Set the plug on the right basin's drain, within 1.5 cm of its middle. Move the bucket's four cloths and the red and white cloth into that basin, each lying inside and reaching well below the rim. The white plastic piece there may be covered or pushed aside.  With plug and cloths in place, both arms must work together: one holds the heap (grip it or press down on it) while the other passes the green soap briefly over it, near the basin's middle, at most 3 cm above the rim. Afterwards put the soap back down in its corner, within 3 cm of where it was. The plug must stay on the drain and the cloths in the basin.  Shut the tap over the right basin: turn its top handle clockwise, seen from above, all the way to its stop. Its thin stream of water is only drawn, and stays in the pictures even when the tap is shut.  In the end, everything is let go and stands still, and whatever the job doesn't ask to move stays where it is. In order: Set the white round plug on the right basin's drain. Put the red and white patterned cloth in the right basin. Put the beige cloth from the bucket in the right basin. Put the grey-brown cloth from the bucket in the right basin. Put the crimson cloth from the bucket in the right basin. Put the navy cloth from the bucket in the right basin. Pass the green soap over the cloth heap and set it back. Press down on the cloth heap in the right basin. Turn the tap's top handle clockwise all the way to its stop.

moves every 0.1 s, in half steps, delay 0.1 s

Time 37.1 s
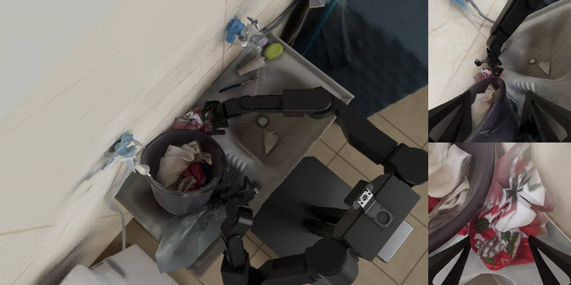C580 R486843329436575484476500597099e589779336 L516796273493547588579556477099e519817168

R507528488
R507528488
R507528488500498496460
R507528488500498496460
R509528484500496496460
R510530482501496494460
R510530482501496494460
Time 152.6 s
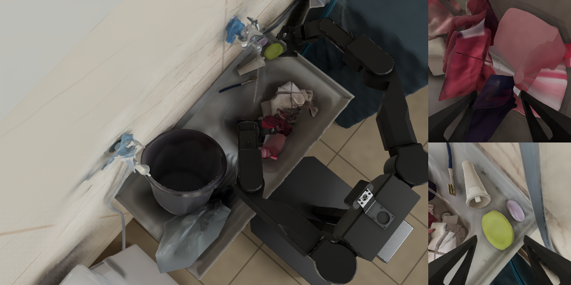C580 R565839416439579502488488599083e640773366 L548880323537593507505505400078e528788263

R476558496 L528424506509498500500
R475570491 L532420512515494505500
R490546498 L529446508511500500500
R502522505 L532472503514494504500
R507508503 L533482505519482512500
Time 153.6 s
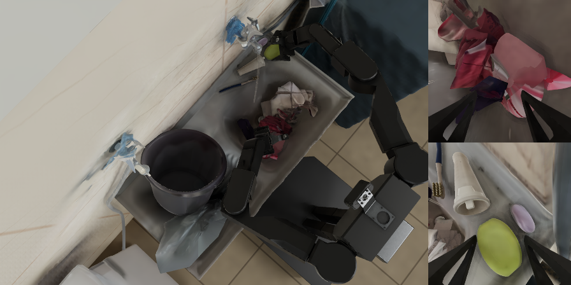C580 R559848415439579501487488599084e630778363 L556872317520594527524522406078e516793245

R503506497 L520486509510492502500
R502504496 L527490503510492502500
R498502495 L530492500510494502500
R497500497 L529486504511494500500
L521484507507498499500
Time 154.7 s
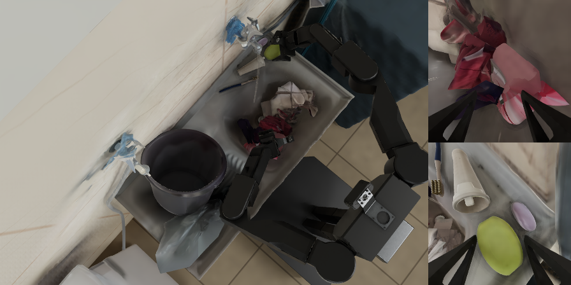C580 R560848415439579501487489599084e631778363 L559873316513593535532529410078e515797241

L504492506
L502494505
L502494505
L503496503
L503498503
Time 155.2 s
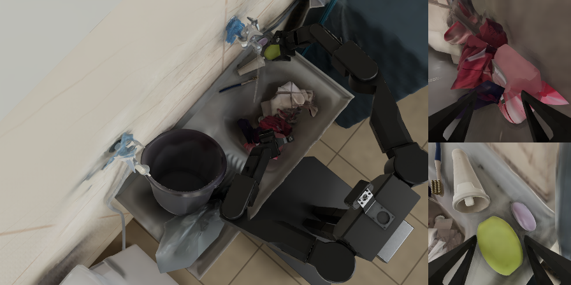C580 R560848415439579501487489599084e631778363 L559872317513593535532530410078e515797241

L503498503
L504500502
hold
hold
hold
R500500500500500500461 L500506500500500500495
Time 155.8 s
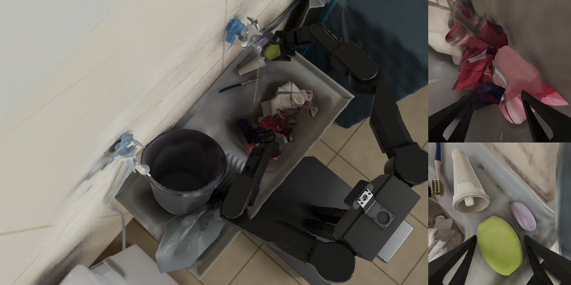C580 R560848415439579501487489599084e631778363 L559872317513593535532530410078e515797241

R500500500500500500461 L500512500500500500495
R500500500500500500474 L500518500500500500492
R500500500500500500474 L499522497497500501492
R500500500500500500474 L497526497497500501492
L495530496497498501492
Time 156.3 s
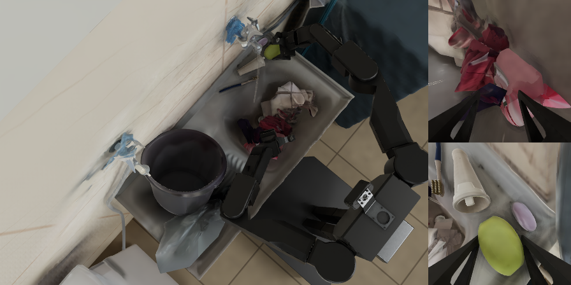C580 R560848415439579501487489599072e631778363 L560872318514592537531532410065e515797242

L494534493496496500492
L495534491496498500492
L494532493497498501492
L494532493497498501492
L497534492496498500495
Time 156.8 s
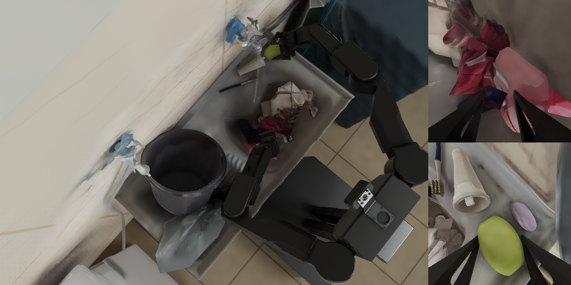C580 R560848415439579501487489599072e631778363 L560875319514592538531532411048e516799242

L495534491
L497534492
L495534491
L495534491
L495532491
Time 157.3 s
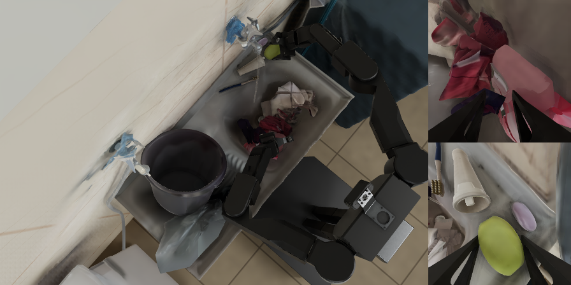C580 R560848415439579501487489599072e631778363 L560879319514592537531532410046e517801243

L495534491
L497534492
L498534490
L497534492
L496536489
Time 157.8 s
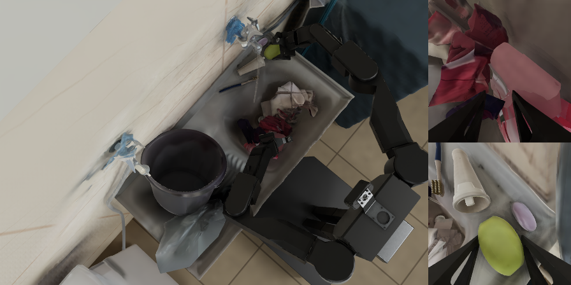C580 R560848415439579501487489599072e631778363 L560882319514591538531532411046e518803243

L495540487
L493540486
L493542486495498502500
L491542485495498502500
L500500500500500500500
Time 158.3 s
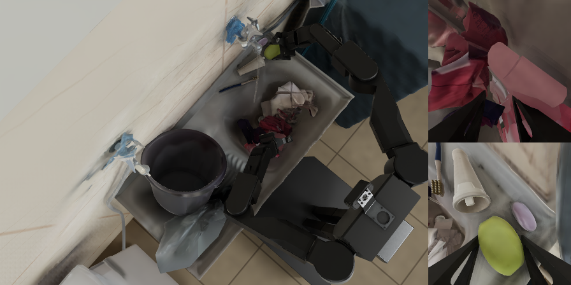C580 R560848415439579501487489599072e631778363 L561884320516591539531533411046e519804244

L500500500
hold
L499508497
L500508496
L500508496
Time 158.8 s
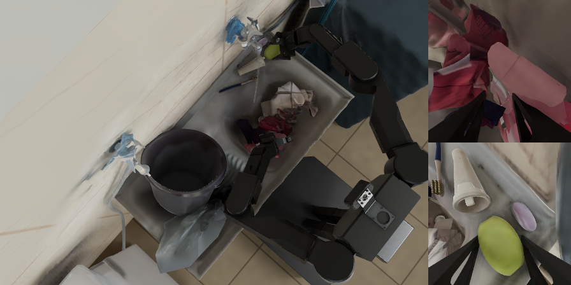C580 R560848415439579501487489599072e632778364 L561884320515591539530533411046e519804244

R512472497 L500510496
R524444495 L499512497
R531432494 L499512497
R504438471501498507490 L499516497
R481456433501496507490 L499518497
R473470401498488506490 L498520495
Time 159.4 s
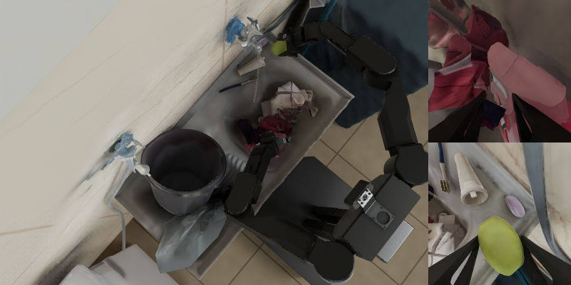C580 R566841414441581505492488599072e645773367 L561884320516591539531533411046e519804244

R472476399498488506490 L496522494
R473476412499494506490 L497522492
R476478414498494506490 L497524492
R482482436498492504490 L495524491
R484486436497496503490 L495524491
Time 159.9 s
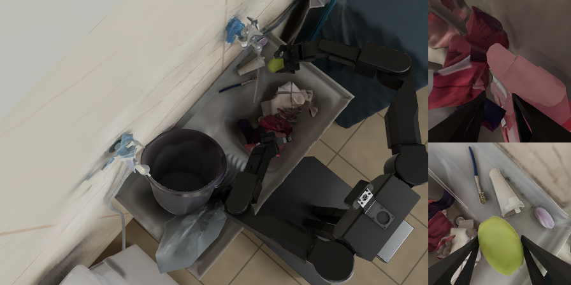C580 R561840392441580501487489599072e656772368 L562884321516590540530534411046e519804244

R484488436497502503490 L495524491
R484490417494498504490 L495524491
R486494433494496504490 L495524491
R489502434484500502490 L496524489
R488506438476512500490 L496524489
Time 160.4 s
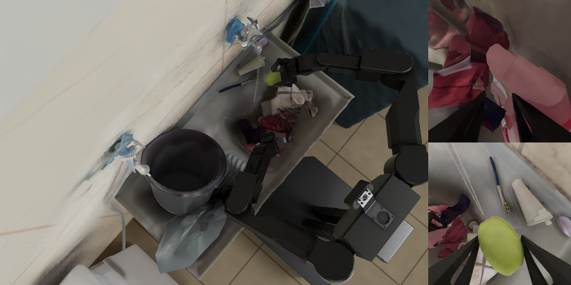C580 R559840380440580499490494599072e658773368 L562884321516590540530534411046e519804245

R489506441480508500490 L496524489
R487508435476506500490 L496524489
R486508442470514500490 L494524489
R483512443468514499490 L496524489
R481512439467512501490 L494524489
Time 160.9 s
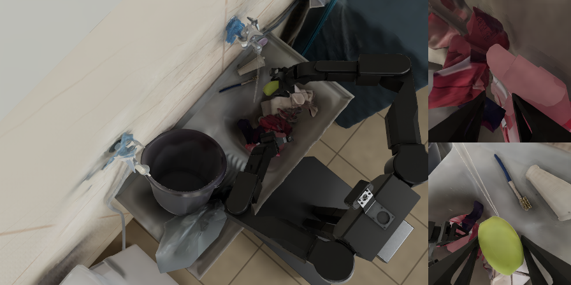C580 R558845367441580487507521597072e658777368 L562884321516590540530534411046e519804245

R481512444467514501490 L496524489
R484510447468514499490 L494524489
R486510446468514499490 L496524489
R485510443467514501490 L494524489
R500508439473510501490 L494524489
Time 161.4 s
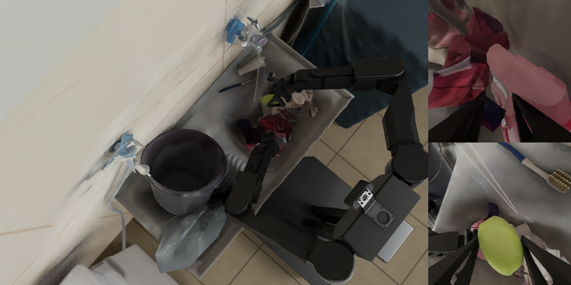C580 R556849356440576474522547586072e657782367 L562884321516590540530534411046e519804245

R513506436478508501490 L494524489
R523496442488502503490 L494524489
R533492460 L494524489
R535490474 L494524489
R537494470 L494524489
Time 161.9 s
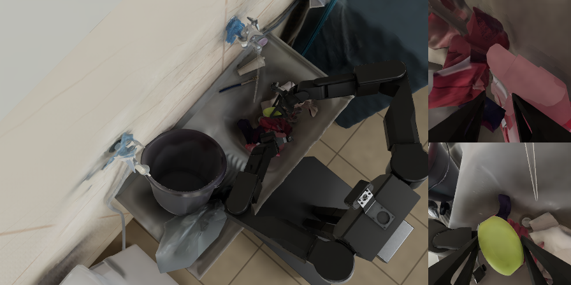C580 R560851344438572468526557578072e660786367 L562884321516590540530534411046e519804245

R520496480 L494524489
R506496496 L494524489
R487496520 L494524489
R476496535 L494524489
R466494548 L494524489
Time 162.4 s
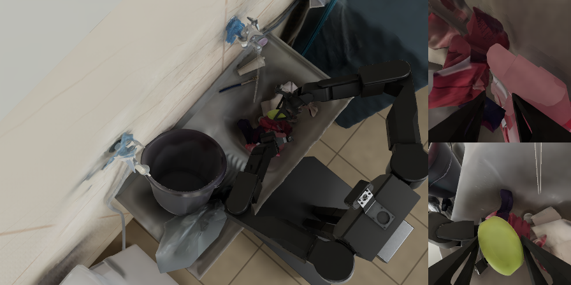C580 R563851343439572467526558578072e663785367 L562884321516590540530534411046e519804245

R458486547 L494524489
R463472560e480502500 L496524489
R471462577e491498500 L494524489
R478466571502506505490 L496524489
R490472568 L496524489
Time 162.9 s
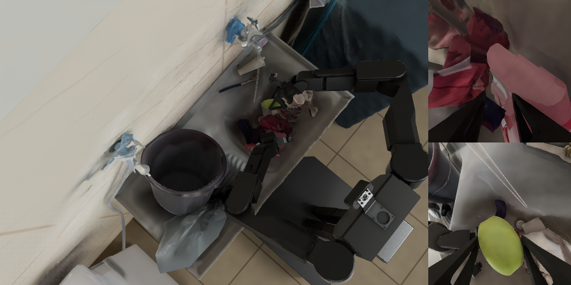C580 R558849355439572467526557578071e659785367 L562884321516590540530534411046e519804245

R493456567 L496524489
R491444581504502506490 L496524489
R492454564507504505490 L494524489
R497466566511502505490 L496524489
R504468567515494505490 L494524489
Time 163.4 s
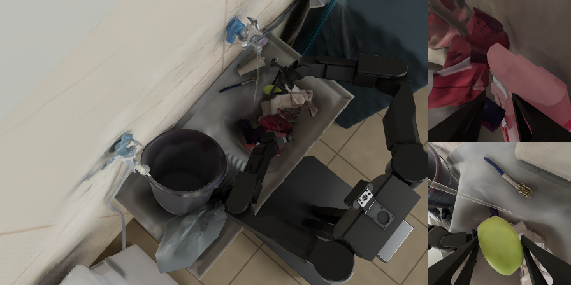C580 R558843368440573467524556579071e659783367 L562884321516590540530534411046e519804245

R504464591520498504490 L494524489
R499468567514500504490 L494524489
R499476563520496504490 L494524489
R502480566529486504490 L494524489
R498480556520494504490 L494524489
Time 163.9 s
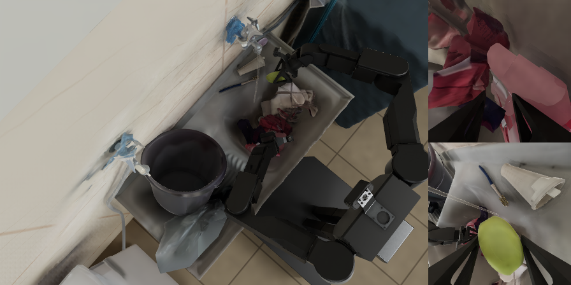C580 R561839383441577474514541590071e658780368 L562884321516590540530534411046e519804245

R502482562523494503490 L494524489
R507488564532484503490 L494524489
R506484581534488506490 L494524489
R507482584534488506490 L494524489
R510486583533488504490 L494524489
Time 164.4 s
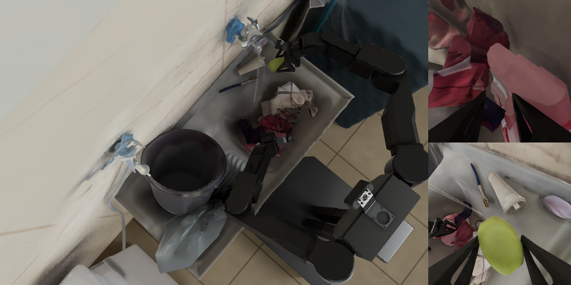C580 R564838398441580487499516599071e653778368 L562884321516590540530534411046e519804245

R508486582533488504490 L494524489
R500498576532488503490 L494524489
R494508569527492503490 L494524489
R491510551519496502490 L494524489
R487512529510500502490 L494524489
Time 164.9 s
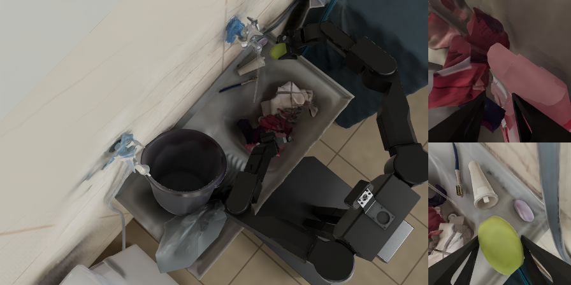C580 R565841412440580498487492599071e645777367 L562884321516590540530534411046e519804245

R486512518 L494524489
R486516507 L494524489
R488520503 L494524489
R492520503 L494524489
R496518505 L494524489
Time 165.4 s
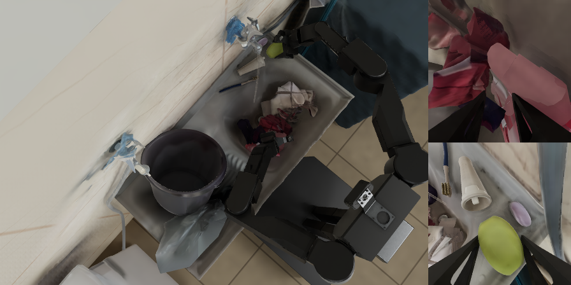C580 R562845415439579501487489599071e638778365 L562884321516590540530534411046e519804245

R496514505 L494524489
R494514504 L494524489
R492516503 L494524489
R497512503 L494524489
R500506504 L494524489
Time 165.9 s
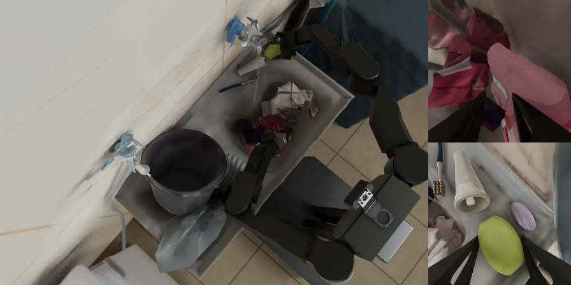C580 R560848415438579501487489599071e633780364 L562884321516590540530534411046e519804245

R504504506 L494524489
R504504506 L494524489
R505504504 L494524489
R505504504 L494524489
R504502502 L494524489
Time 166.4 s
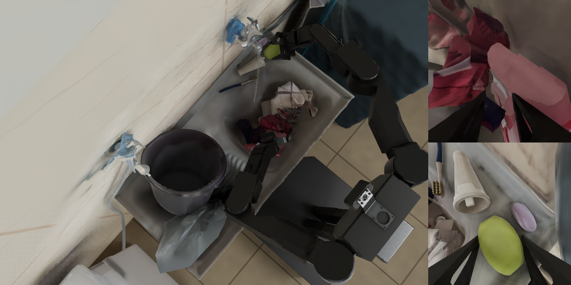C580 R560849415438579501487489599071e632780364 L562884321516590540530534411046e519804245

R504502502 L494524489
R504502502 L494524489
L494524489
R502502501501500498514 L497512492
R502502501501500498511 L500502496
R522460501501500498510 L494456489
R538418497 L491410481
R544382493500498511500 L484378476
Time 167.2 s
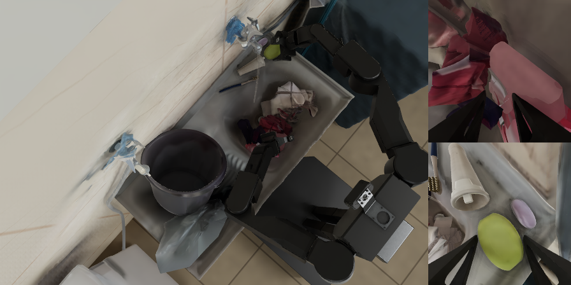C580 R565846414444583500487490599081e638777365 L563879319515592536531530410046e517801243

R527358494502500516500 L471370477507500499500
R496362459500494520500 L468382464506494496500
R480370446503494523500 L467390455507490494500
R474372434501492527500 L460394446507486494500
R480370437501494527500 L457394444507484494500
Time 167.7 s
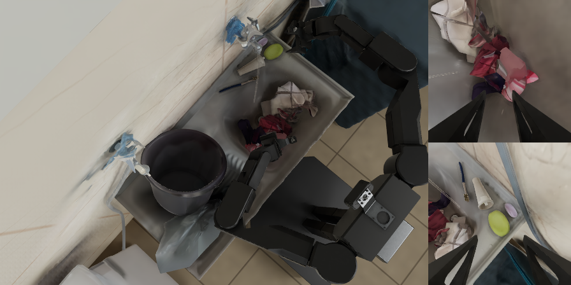C580 R570821412436577504492488599081e660768367 L557853312516590540537532413046e509787232

R483370443503496528500 L457394444509484493500
R482368440503496528500 L458394445509484493500
R483368438503496528500 L457396442509484495500e483434403
R483366438505496528500 L457394444511484496500
R488368438504498526500 L456394442509484495500
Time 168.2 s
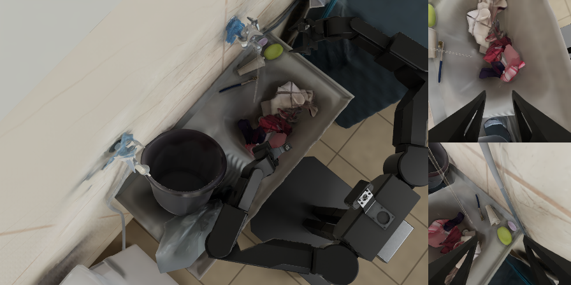C580 R567792399422562507497485599081e674763366 L547825298516587547553533422046e503773210

R489368439504498526500 L458396440508482492500
R489382445505496524500 L470436463507488499500
R493396451504496521500 L484476487506496502500
R496408459503498519500 L498502495
R499432471503498514500 L501504494
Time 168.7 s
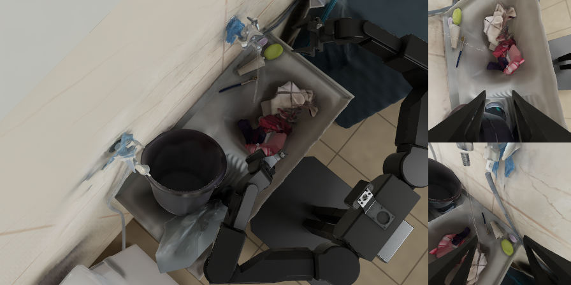C580 R565770389414550509501484599081e679759364 L542811291515584552560534428046e503765197

R495430472503498514500e507480494 L501504494
R492422468500500515500e502476494 L501502494
R487408460502500516500 L500504496
R489440465502498510500 L499504497
R479440463500496509500
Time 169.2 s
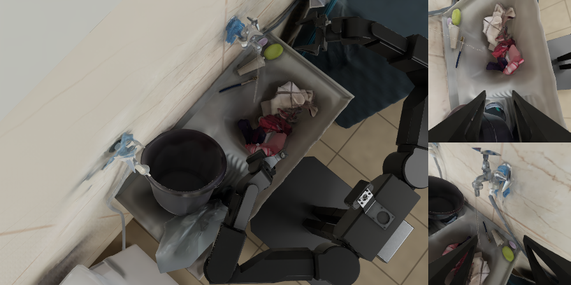C580 R564758386411543511505485599081e680755363 L542811291515584552560534427046e503765197

R467424460497498512500
R460404452498498514500
R475430463500496511500
R469442467497496507500
R455442474492502503500
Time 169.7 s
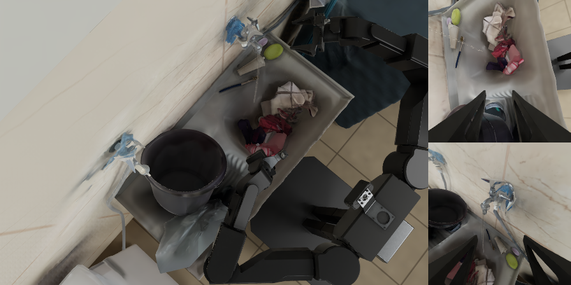C580 R558747381409541512508488599081e674751363 L542811291515584552560534427046e503765197

R437424464491502505500
R459436469495498507500
R461448483495500507500
R453454497489506504500
R438448488490504502500
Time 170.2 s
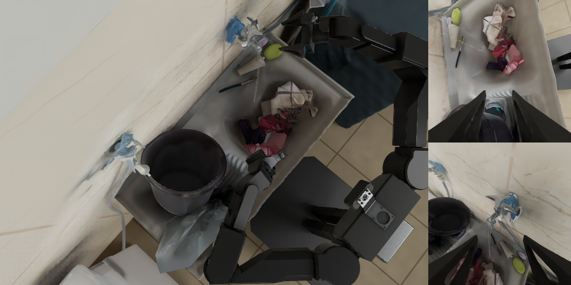C580 R547740377410543512511496599081e663746363 L542811291515584552560534428046e503765196

R450454474494498504500
R465474489498498506500
R475488507
R472494510
R468500497
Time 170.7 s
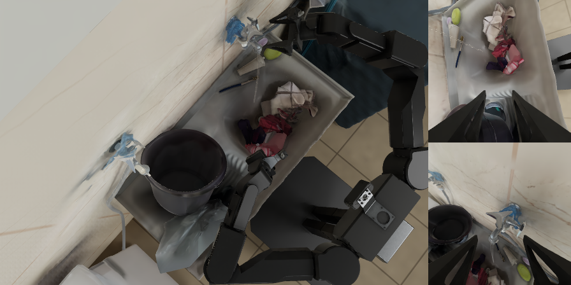C580 R537736376410543512513499599081e653743362 L542811291515584552560534428046e503765196

R471504492
R479502498
R482500501
R482500501
R480500496
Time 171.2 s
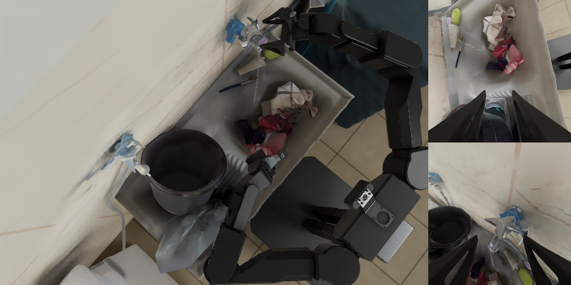C580 R532738376410543511512500599081e648743362 L542811291515584552560534428046e503765196

R482500497
R486498496
R493496497
R495496496
R495494496
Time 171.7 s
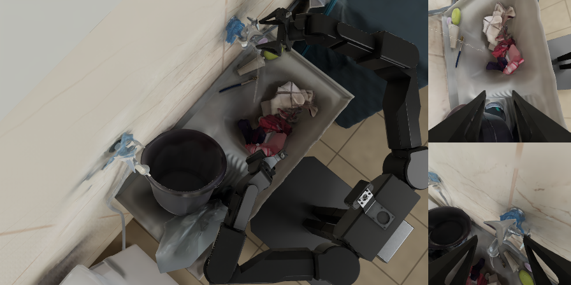C580 R530738376410543511512500599081e646743361 L542811291515584552560534428046e503765196

R495494496
R495494496
R495496496
R497496497
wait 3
R502498501500500500460
R501498503500500500460
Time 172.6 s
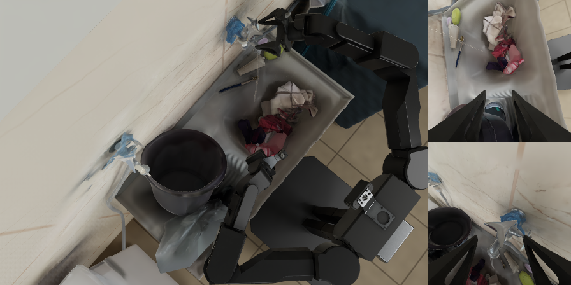C580 R529738376410543511512500599074e646743361 L542811291515584552560534428046e503765196

R501498503500500500460
R501498503499502502465
R500498500500500500481
R500500496500498500494
hold
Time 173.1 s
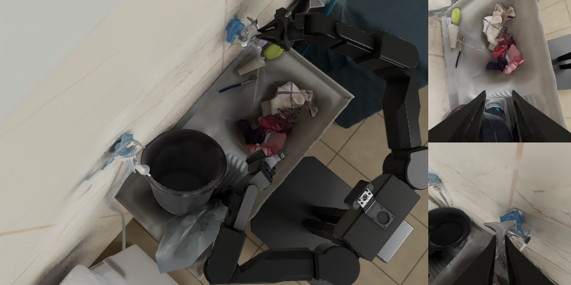C580 R529738376410542511512500599015e646743361 L542811291515584552560534428046e503765196

hold
R501500498500504500500
R501500498500506500500
R500500496500512500500
R501500498500516500500
R501498494503518499500
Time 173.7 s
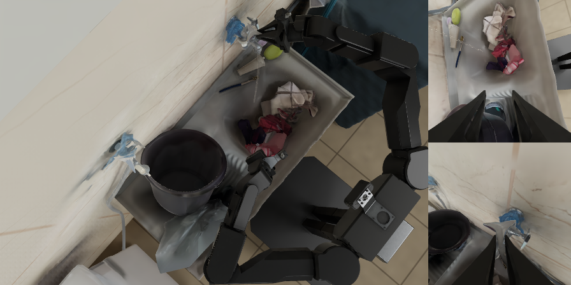C580 R529738376411542516518501598015e645742361 L542811291515584552560534428046e503765196

R499500493503522499500
R500500491503528497500
R498502490503530497500
R498500490503534499500
R496502489503538499500
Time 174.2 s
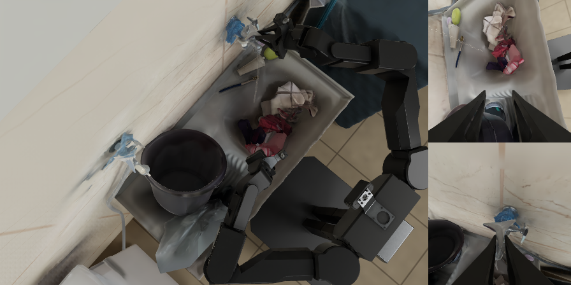C580 R529738375419542540546502589015e640739358 L542811291515584552560534428046e503765196

R496502489503538497500
R496502489503536497500
R493500491503536497500
R493500491503538497500
R491500490502540496500
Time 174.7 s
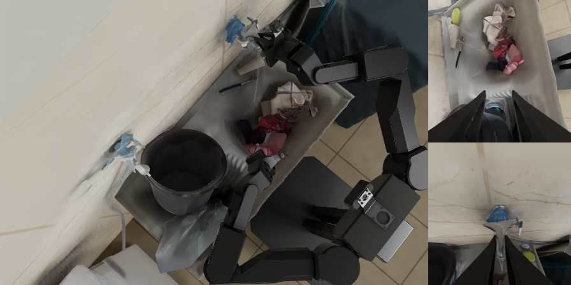C580 R528738374439542567574502567015e628731351 L542811291515584552560534428046e503765196

R491500490502538496500
R491500492503538497500
R492500494503540497500
R490500493502540496500
R490498493502540496500
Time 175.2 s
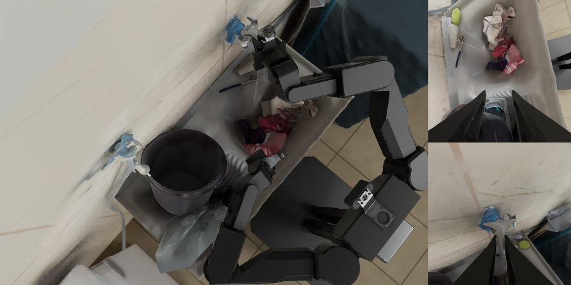C580 R527738373467543584593502535015e611724335 L542811291515584552560534428046e503765196

R489498495503540497500
R489498495503542497500
R491498496503528497500
R493498497504516500500
R499500502502508501500
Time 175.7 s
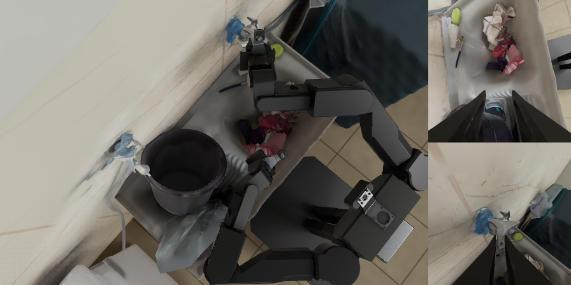C580 R525738372491543590600500510013e596722319 L542811291515584552560534428046e503765196

R503500503
R505500504
R505500504
R505500504
R503500503
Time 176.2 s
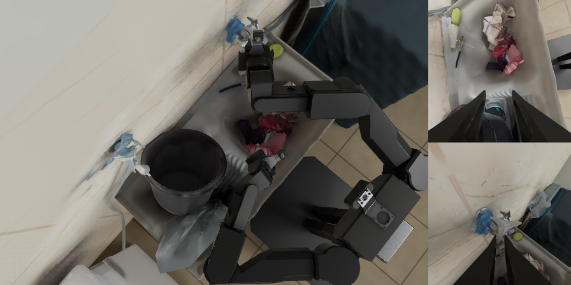C580 R525738372492543590600501508013e595723317 L542811291515584552560534428046e503765196

R503500503
R503500503
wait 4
R502500501500500500540
R500500500498500499540
R498498499500498500540
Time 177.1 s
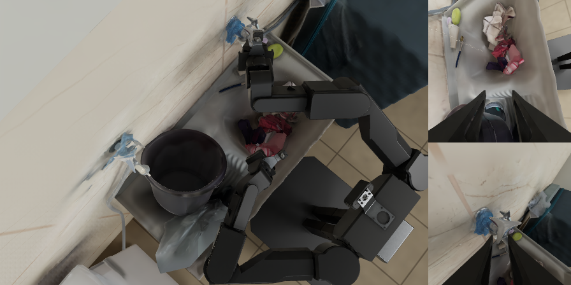C580 R525739372493543590600500508035e595723317 L542811291515584552560534428046e503765196

R500496500500500500537
R499500497500498500525
R499498497500500500511
hold
hold
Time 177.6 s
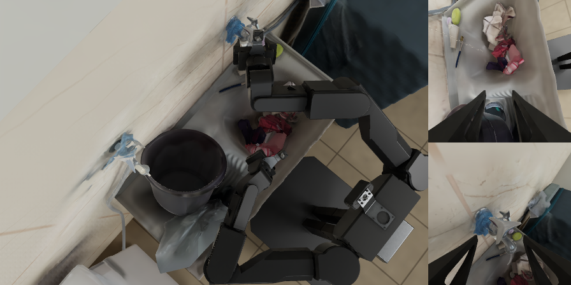C580 R525739372493543590600500508080e597722320 L542811291515584552560534428046e503765196

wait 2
R506498496500484500500
R513496490500468500500
R519498486497460501500
R520492485499460502500
R509498474498456499500
R511498474500456500500
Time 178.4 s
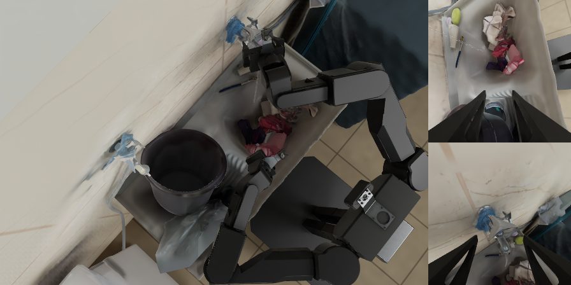C580 R528738370467543584593500537080e612722335 L542811291515584552560534428046e503765196

R517498486499458502500
R518506493498460499500
R518508495498462499500
R518504495497462501500
R517504496497462501500
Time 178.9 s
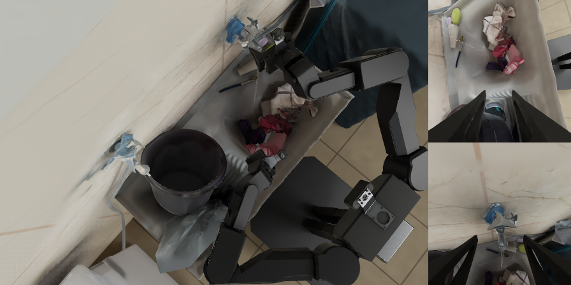C580 R532736369442542570577499564080e628727348 L542811291515584552560534428046e503765196

R521502502497462501500
R519504502496464500500
R517500505497466503500
R513498506498464504500
R512502507497464503500
